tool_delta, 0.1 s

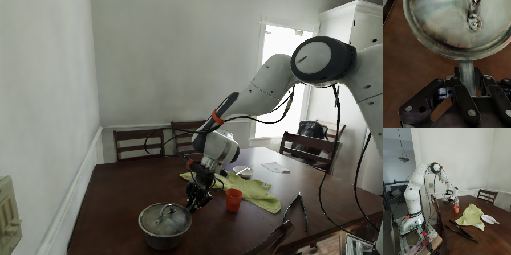R 10 480 676, -40 86 -32, -62 -1 78, 24. Camera 556, 1 21 98, 100 -3 0

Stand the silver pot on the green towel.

R507479496493527508477
